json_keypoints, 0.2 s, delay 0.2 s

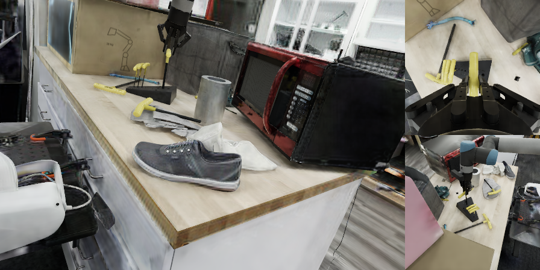R 688 283 194, -1 24 -97, 86 -49 -12, 18. Camera 130 -665 300, 61 70 -36, 79 -58 20
{"arm": {"points": [688.5, 254.3, 310.5, 671.5, 292.0, 196.2, 704.3, 273.6, 191.6]}}

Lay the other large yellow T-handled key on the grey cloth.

{"arm": {"points": [689.2, 253.9, 348.0, 680.1, 287.3, 232.7, 697.6, 277.4, 230.2]}}
